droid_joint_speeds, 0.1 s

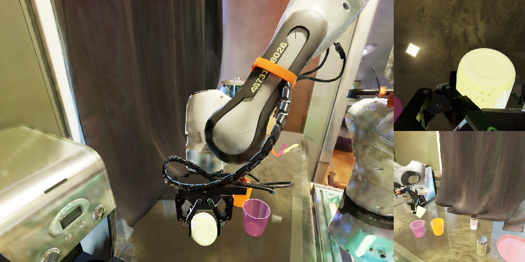R joints 23 1 4 -150 27 149 65, 371 226 83, -10 22 -97, 89 46 1, 66. Camera 235 544 502, 40 -83 -38, -90 -43 -1

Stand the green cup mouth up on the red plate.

[-0.02, 0.03, 0.03, 0.04, -1.18, 0.02, 1.16, 0.70]
